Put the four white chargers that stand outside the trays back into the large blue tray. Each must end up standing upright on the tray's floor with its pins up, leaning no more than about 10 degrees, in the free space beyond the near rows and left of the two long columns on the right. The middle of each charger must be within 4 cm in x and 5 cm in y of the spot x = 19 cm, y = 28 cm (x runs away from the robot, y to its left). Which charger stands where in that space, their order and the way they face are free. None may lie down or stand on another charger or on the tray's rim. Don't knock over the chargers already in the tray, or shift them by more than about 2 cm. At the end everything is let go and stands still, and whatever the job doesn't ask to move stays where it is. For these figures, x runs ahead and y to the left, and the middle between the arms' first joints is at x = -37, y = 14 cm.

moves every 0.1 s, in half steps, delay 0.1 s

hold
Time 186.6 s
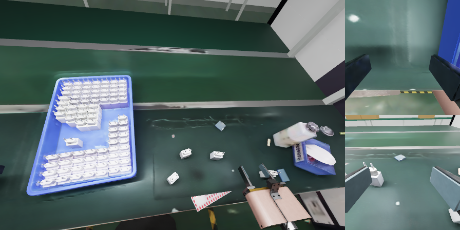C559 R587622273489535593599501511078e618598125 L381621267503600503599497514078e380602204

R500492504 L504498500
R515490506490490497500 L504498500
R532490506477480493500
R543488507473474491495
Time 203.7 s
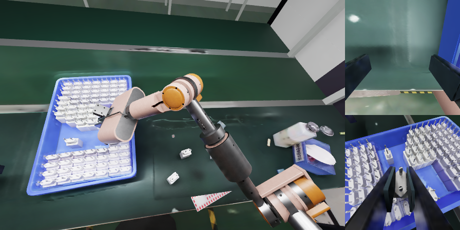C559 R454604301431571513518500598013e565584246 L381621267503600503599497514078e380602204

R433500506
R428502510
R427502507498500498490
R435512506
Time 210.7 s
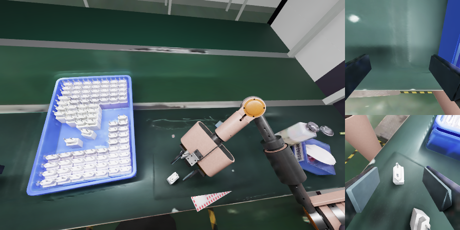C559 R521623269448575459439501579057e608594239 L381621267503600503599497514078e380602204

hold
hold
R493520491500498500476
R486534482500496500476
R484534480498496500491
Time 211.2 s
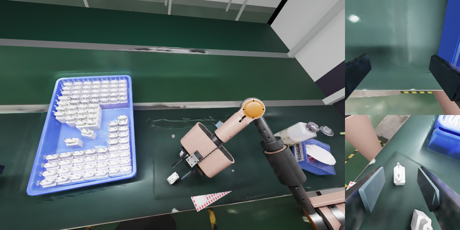C559 R520625267448574458438501578036e608595238 L381621267503600503599497514078e380602204

R488528484
R491524489
R493520489
R493514491500498500500
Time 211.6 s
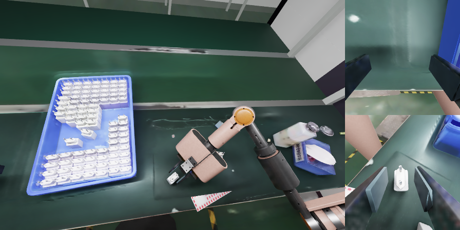C559 R518630264448574457437501578034e607597236 L381621267503600503599497514078e380602204

R495512493500498500495
R496512498500500500495
R496512498
R497512496
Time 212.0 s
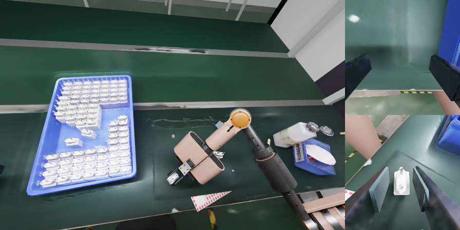C559 R517633263449574457437501577030e606598235 L381621267503600503599497514078e380602204

R497510496
R498506498500498500470
R498502500500498500470
R500500500500500500487
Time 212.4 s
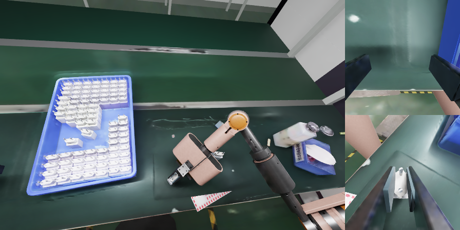C559 R517634263449574456436501577014e606598234 L381621267503600503599497514078e380602204

R500502500500500498487
R500502500500500498487
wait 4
R496476502500502500490
R491450505
R463432520500514502490
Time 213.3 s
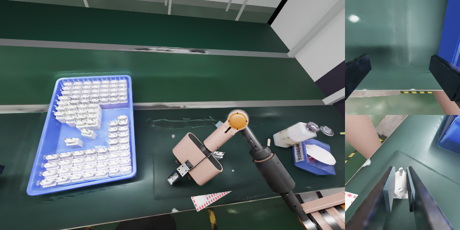C559 R516630263450575457437502578014e604597236 L381621267503600503599497514078e380602204

R438424533502526502490
R427422538502530502490
R425424537502530502490
R431438534504524502490
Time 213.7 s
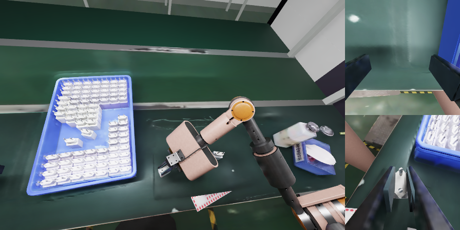C559 R503616270441575469455503590013e598595240 L381621267503600503599497514078e380602204

R440450531502520502490
R442460529502520500490
R440466531502520500490
R438474531502518502490e445492505
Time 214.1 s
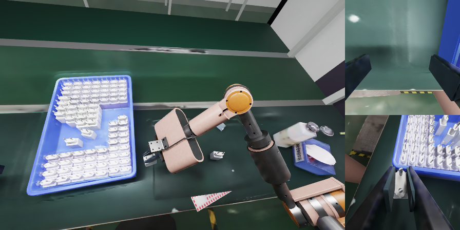C559 R491607277437575479470501595013e589592244 L381621267503600503599497514078e380602204

R436478533500518502490e441494503
R432482532500520502490
R432490532500518500490
R434494530500518500490
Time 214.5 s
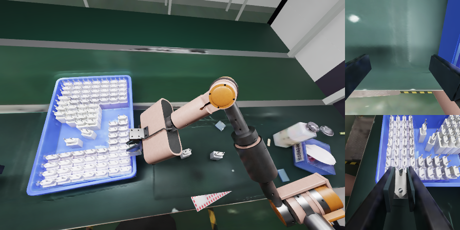C559 R478605284435575489484501599013e579589245 L381621267503600503599497514078e380602204

R434496530500518500490
R438498529502516502490
R460498517502510502490
R468498514500508500490
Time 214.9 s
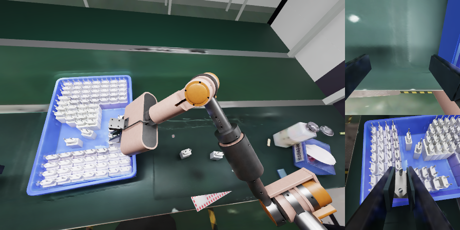C559 R466604290433575497495500600013e572587246 L381621267503600503599497514078e380602204

R468498516500508500490
R468498514500508500490
R474498511500506500490
R481498508500504500490
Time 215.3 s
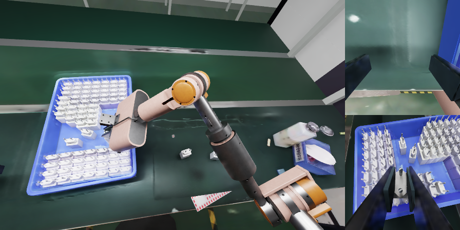C559 R461605293434575501501500600013e568585246 L381621267503600503599497514078e380602204

R485498506500504500490
R485498506500504502490
R487498507
R487498505500504500490
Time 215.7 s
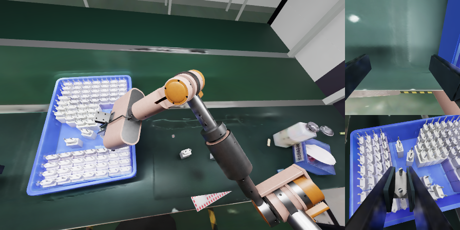C559 R458605295434575502504500600013e565584246 L381621267503600503599497514078e380602204

R487498505
R489498505
R496498502
hold
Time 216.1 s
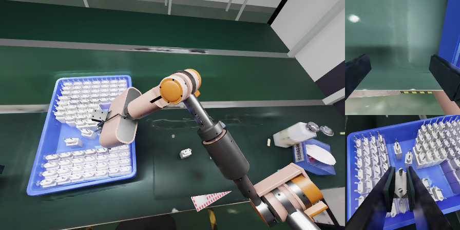C559 R456604296434575503506500600013e563583246 L381621267503600503599497514078e380602204

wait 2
R476498497
R454500495
R436502492498502500490
R429502491
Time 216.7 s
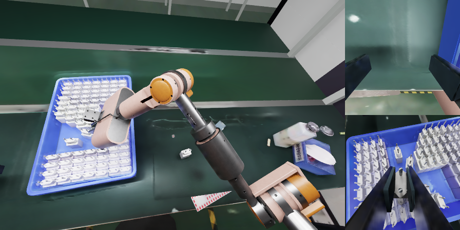C559 R449605295434575504506501600013e558580246 L381621267503600503599497514078e380602204

R425500489
R433510490
R441522491
R466548494
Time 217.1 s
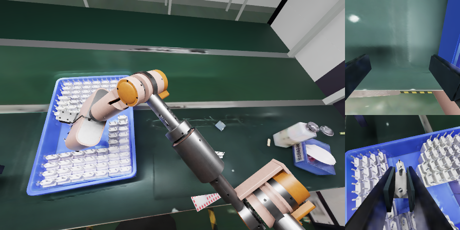C559 R435607294434575504507501600013e550577245 L381621267503600503599497514078e380602204

R488562497
R498556498
R500546498
R500540498
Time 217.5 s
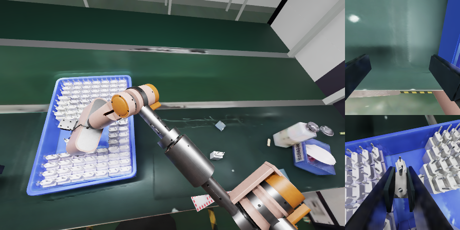C559 R433617293434575504506500600013e548578243 L381621267503600503599497514078e380602204

R500536498
R500528500
R500522500
R500518500
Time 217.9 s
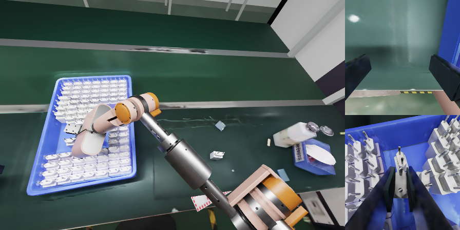C559 R433623293434575504506500600013e548579242 L381621267503600503599497514078e380602204

R500516498
R500508498
R500508500
R498510500
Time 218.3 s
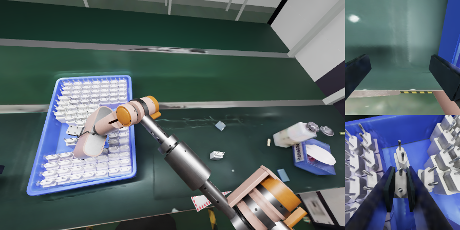C559 R434626293434575504506500600013e548580241 L381621267503600503599497514078e380602204

R500512500
R500510500
R500504500500500502514
R500502498500500502509
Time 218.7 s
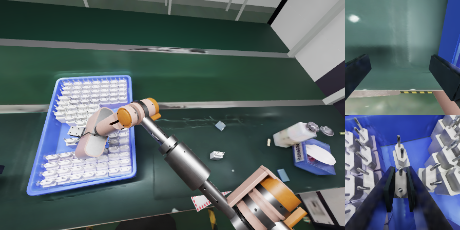C559 R434628293434575504506501600020e549580241 L381621267503600503599497514078e380602204

hold
hold
hold
hold
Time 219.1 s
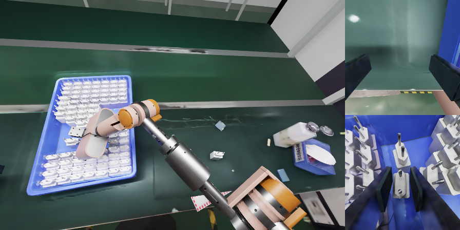C559 R434628293434575504506501600022e549580242 L381621267503600503599497514078e380602204

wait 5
R500462502
R500424502
R522422501502496500500
R544442499502494500500
R562472501500494500500
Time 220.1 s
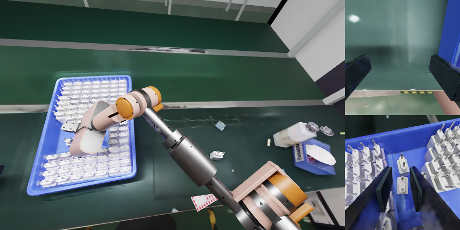C559 R438615292434575503504500600022e553579245 L381621267503600503599497514078e380602204

R570494500500492500500
R576504501500492500509
R576506501500494500509
R575506499500494500500
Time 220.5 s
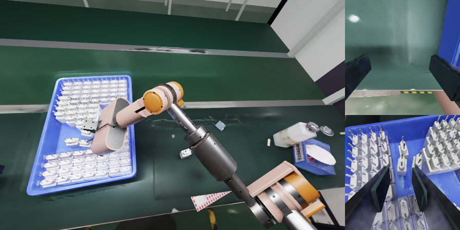C559 R452614292434575499499501600031e564584246 L381621267503600503599497514078e380602204

R575504499500492500511
R575504499500492500511
R574504501500494498500
R574504501500494498510
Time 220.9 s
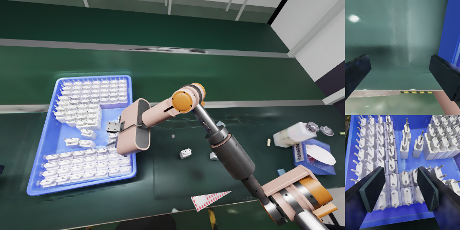C559 R467615292434575495493501600042e575588246 L381621267503600503599497514078e380602204

R574504501500492500510e544520489
R575506499500492500500e540520487
R573506499498494500506
R575508499500494500506
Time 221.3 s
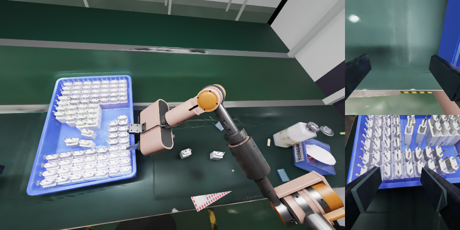C559 R482616291435575491487501599056e584591244 L381621267503600503599497514078e380602204

R574508501500494500500
R575510499500492500500
R575510499500492500500
R573510499498494500500
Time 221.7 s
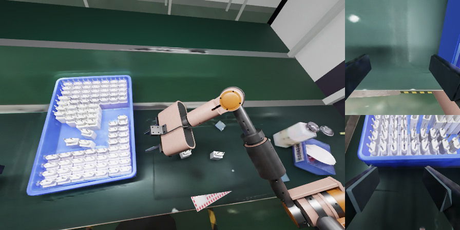C559 R497618291435575487481500598057e594593243 L381621267503600503599497514078e380602204

R573510499498494500500e536510486
R575510499500494500500e536510484
R574510501500494500500
R572510501500494500500
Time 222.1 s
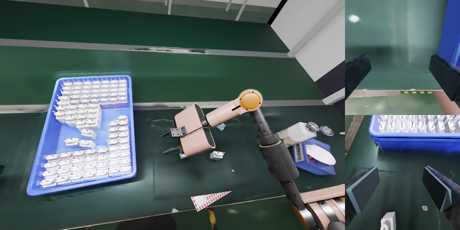C559 R511620290436575484476501597057e602594240 L381621267503600503599497514078e380602204

R573510499500494500500
R569510498500494500500
R544506499
R536504500498496498500
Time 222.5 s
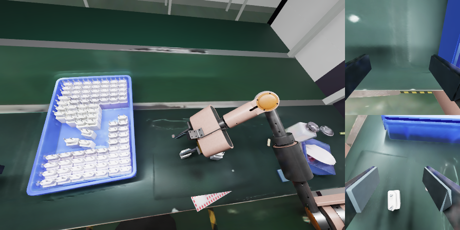C559 R524621290436575481472501596057e610594238 L381621267503600503599497514078e380602204

R536506500
R534506500500498500500
R528504499
R522502499500498500500
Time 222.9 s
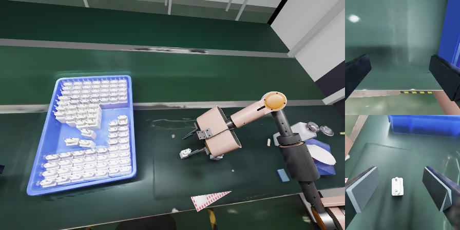C559 R530622290437575480470501595057e613594237 L381621267503600503599497514078e380602204

R518502500
R514502500
R512502499500498500500
R512502499
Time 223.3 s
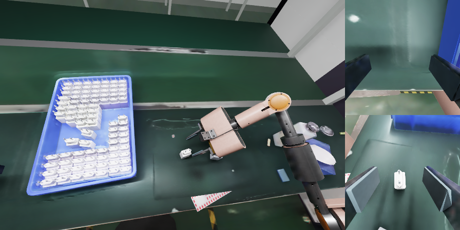C559 R533622289437575479468501595057e615593237 L381621267503600503599497514078e380602204

R514502502
R512500501
R506500501
hold
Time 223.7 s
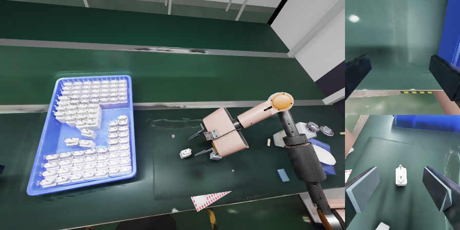C559 R535623290437575479468501595057e616593237 L381621267503600503599497514078e380602204

hold
hold
R491518495500496500476
R483534492500496500476
R481536492498498500491
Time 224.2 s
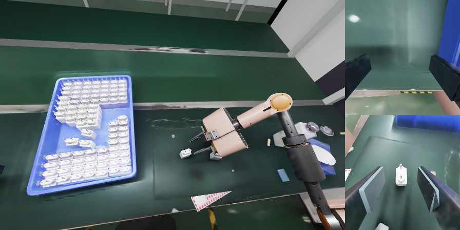C559 R534625289437575478467500594036e616594236 L381621267503600503599497514078e380602204

R485530494
R487524494
R491518495500498500500
R494512497
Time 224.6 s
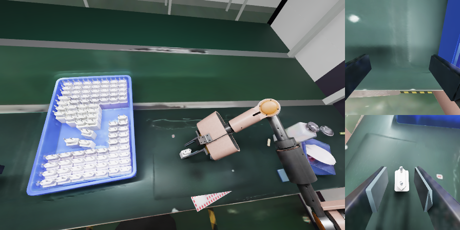C559 R531630288438574476466501594034e614596235 L381621267503600503599497514078e380602204

R494512499
R494512497
R494512497
R494512497
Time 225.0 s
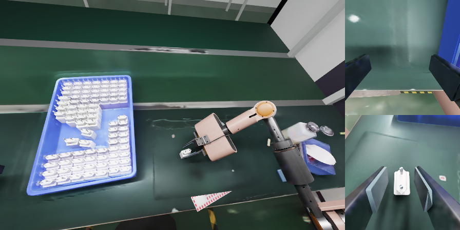C559 R530632287438574476465501594034e613596235 L381621267503600503599497514078e380602204

R496512498
R498506500500498500466
R500502500500498500466
R500502500500500500485
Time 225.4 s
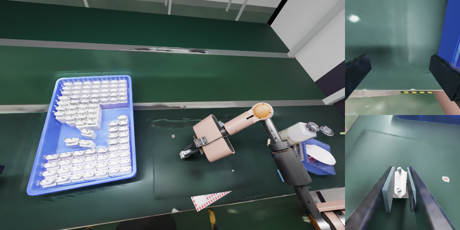C559 R530634287438574476465501594013e613597234 L381621267503600503599497514078e380602204

R500500500500500500487
R500500500500500500487
R500500500500500500487
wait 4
R496476502
R490452501500502500490
R471442507500506500490
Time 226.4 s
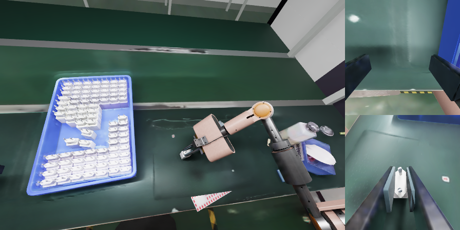C559 R529630287438575476466502594013e612596236 L381621267503600503599497514078e380602204

R455446509502510500490
R436438512502512500490
R424430515502514500490
R426436513502512500490
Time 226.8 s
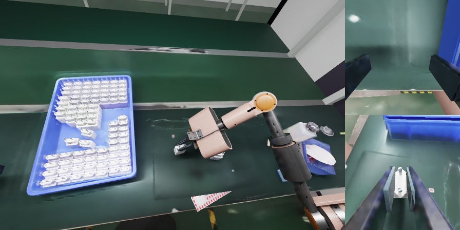C559 R517618290436575482475502597013e606594240 L381621267503600503599497514078e380602204

R436448510502510500490
R438458511502510500490
R436462512502510502490
R432468512502510500490
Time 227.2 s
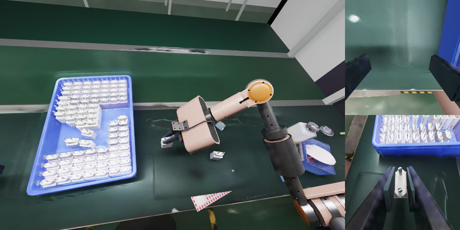C559 R504609292435575488483502599013e597591244 L381621267503600503599497514078e380602204

R430474512502512500490e441494509
R428480510502510500490e437496505
R428484511500510502490
R426492511500510500490
